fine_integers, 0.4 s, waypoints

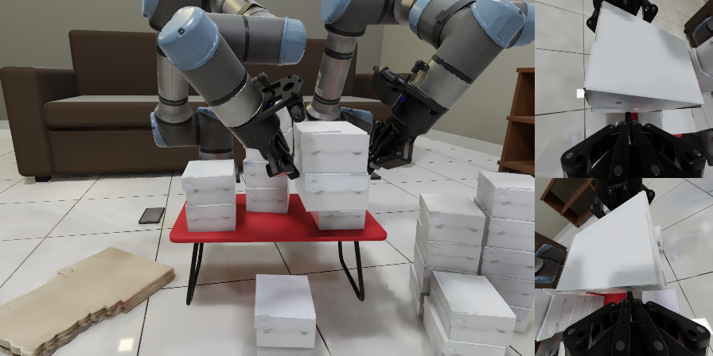R 590 -92 395, -39 56 -73, 86 -5 -50, 0. L 597 46 400, -33 -44 -84, -94 5 34, 1. Camera 1203 -216 569, -95 12 -28, 12 99 1
58981,-9228,39535,-18633,-14982,-661,25,59661,4623,39958,18451,-17855,988,64

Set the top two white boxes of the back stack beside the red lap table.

61458,-10296,37572,-18647,-14842,-810,81,62157,3121,37895,18312,-17957,887,42
